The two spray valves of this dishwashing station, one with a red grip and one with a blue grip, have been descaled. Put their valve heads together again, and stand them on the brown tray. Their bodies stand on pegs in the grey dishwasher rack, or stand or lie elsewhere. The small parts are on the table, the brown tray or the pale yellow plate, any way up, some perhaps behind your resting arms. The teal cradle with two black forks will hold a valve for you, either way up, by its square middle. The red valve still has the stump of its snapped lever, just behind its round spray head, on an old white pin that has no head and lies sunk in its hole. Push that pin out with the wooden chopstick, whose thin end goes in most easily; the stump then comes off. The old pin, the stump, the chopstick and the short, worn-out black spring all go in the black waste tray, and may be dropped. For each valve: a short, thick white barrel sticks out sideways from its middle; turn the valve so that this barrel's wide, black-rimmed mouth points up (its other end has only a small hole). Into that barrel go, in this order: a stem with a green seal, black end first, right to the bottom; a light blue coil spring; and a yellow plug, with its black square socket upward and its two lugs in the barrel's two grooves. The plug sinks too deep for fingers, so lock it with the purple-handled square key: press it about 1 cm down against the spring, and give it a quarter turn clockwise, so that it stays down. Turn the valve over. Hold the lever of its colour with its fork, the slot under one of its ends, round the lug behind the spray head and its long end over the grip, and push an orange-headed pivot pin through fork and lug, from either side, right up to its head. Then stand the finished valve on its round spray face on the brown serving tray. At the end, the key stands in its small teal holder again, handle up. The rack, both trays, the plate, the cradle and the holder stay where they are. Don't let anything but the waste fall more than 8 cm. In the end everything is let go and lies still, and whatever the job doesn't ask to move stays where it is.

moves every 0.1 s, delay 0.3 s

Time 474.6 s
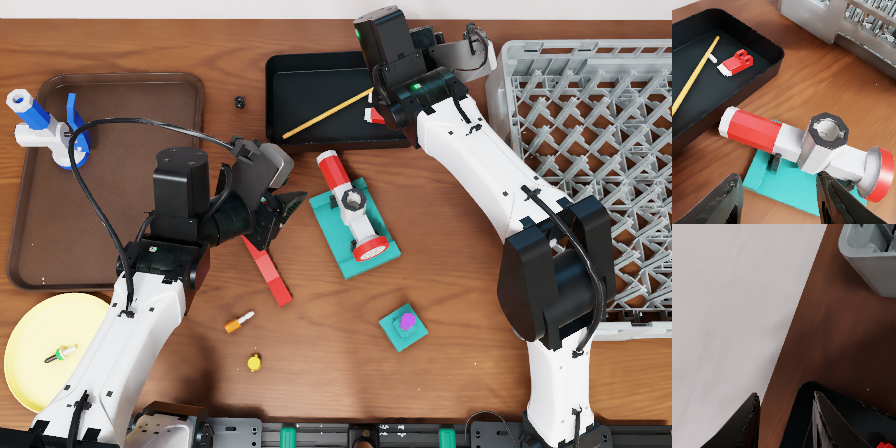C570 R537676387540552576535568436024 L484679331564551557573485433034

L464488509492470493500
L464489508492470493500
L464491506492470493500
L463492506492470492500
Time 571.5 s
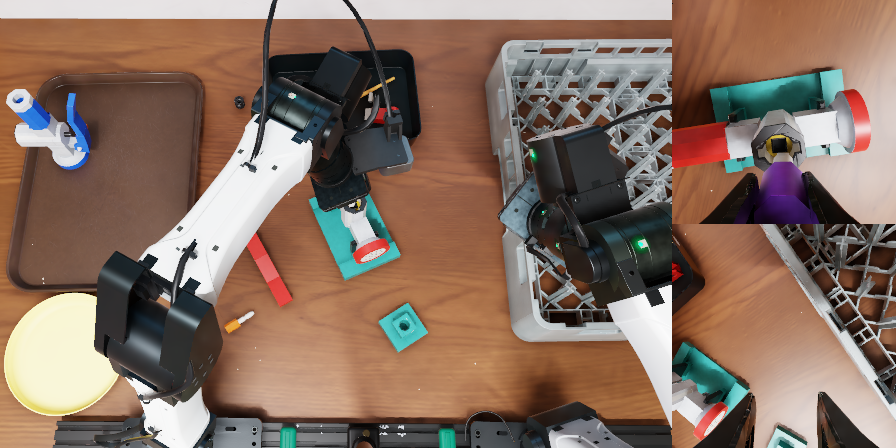C570 R559664317505588547581523447028 L506684331531595506527497404020

L502494503
L501496502
L500496502
L500496501
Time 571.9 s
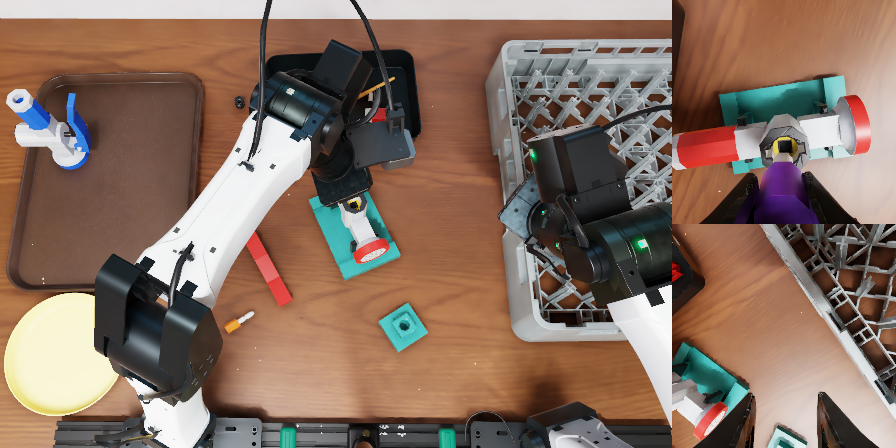C570 R559664317505588547581523447028 L507681332532594508527499404020

L501496501
L501497501
L500497501
L500497501
L500497501
L500498500
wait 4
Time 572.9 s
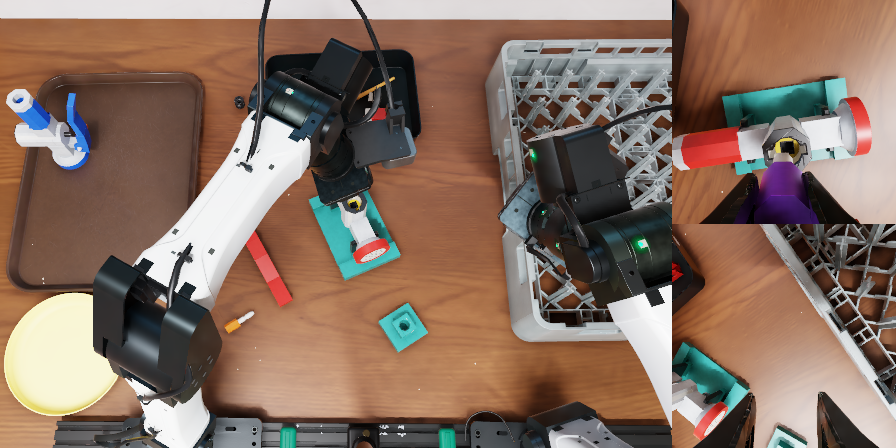C570 R559664317505588547581523447028 L507680333533594510527500404020

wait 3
L503503485498501501490
L507504471496503502490
L506505471496503502490
R496501504497501502530 L509509467497504502490
R492502507495502504530 L509515463497503502490
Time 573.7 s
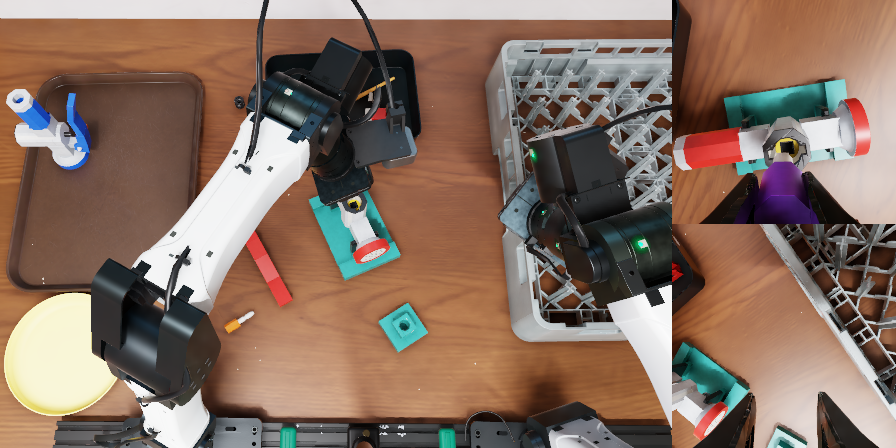C570 R559664317505588547581523447028 L507679332533594510526501404020

R489503510493503506514 L513517457497504502490
R490502509495503506500 L508514466497503502490
R487503509494503509500 L507516468497502503490
R483504509492504510500 L508521466498502503490
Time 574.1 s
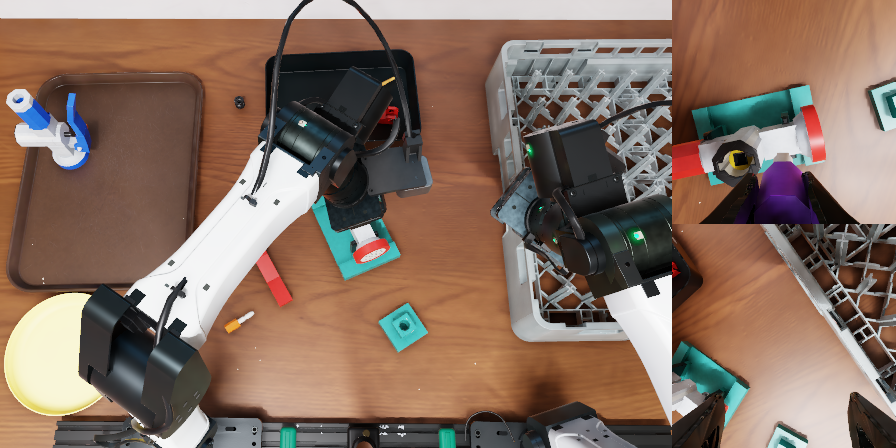C570 R558665318505590543580522445058 L513680320535593508519501402020

R480507510489505512500 L509525460497503503490
R483506508491504510500 L505521468497502503490
R482506508491504511500 L505522470497501503490
R481505509491504512500 L507526469498501503490
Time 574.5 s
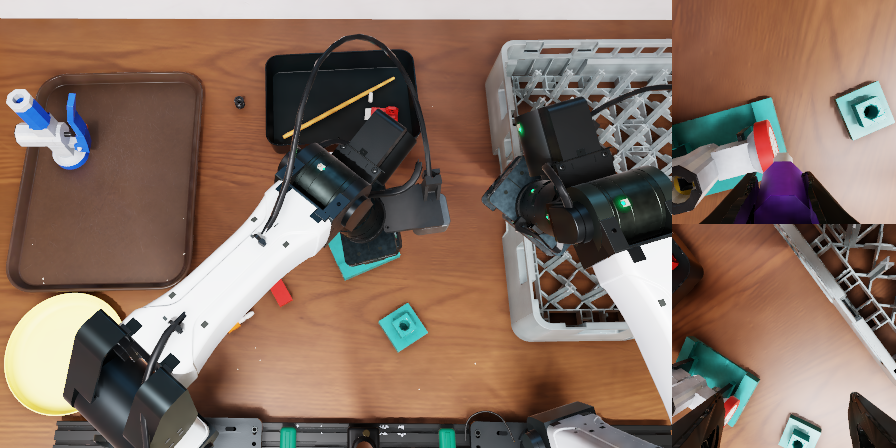C570 R555667320500593536577523440058 L518683309537593506513501401020

R478508511489505513500 L510530462498503504490
R483506507491504510500 L503525473498501504490
R481507507490504511500 L502528477498500504490
R479506509489505513500 L504533477498500504490
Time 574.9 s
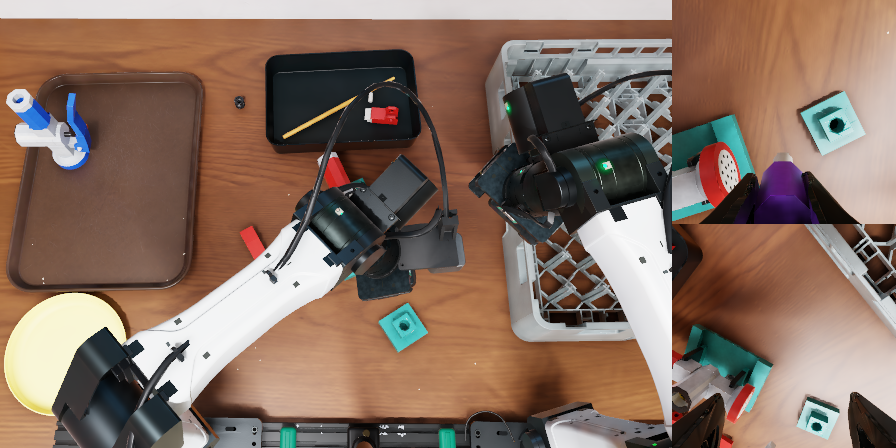C570 R551670322494596528573523435058 L523686301538592505509502400020

R478507511489505513500 L503535475498501505490
R474511511486506515500 L498538480497500506490
R471512512484507517500 L494540489497498506490
R468513514482508519500 L491534493497498507490
